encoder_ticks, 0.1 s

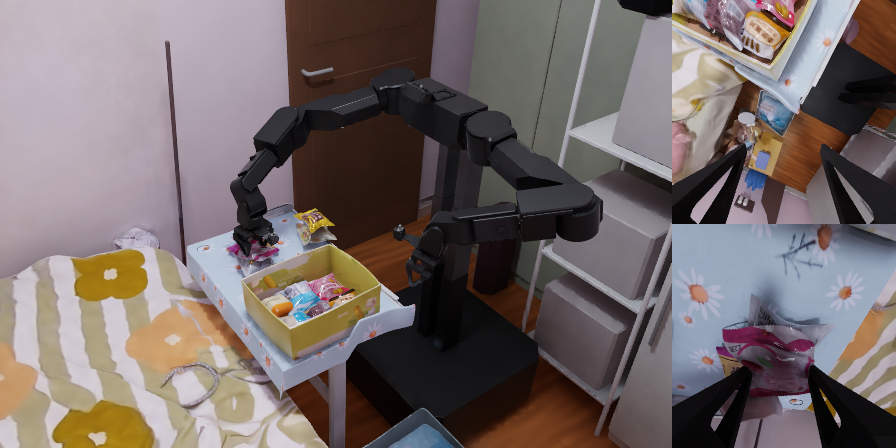R joints -76 17 98 -42 -38 68 37, 556 -175 86, 1 -3 -100, 98 21 1, 62. L joints 76 -78 -94 118 73 -19 -60, 307 299 198, 12 -23 -97, -88 -47 0, 84. Camera 1211 1250 1241, -46 -68 -56, -83 56 0
1179,2246,3164,1573,1617,2821,2474,62,2908,1162,977,3395,2880,1827,1368,84

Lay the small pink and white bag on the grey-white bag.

1179,2246,3164,1573,1617,2821,2474,91,2908,1162,977,3395,2880,1827,1368,85
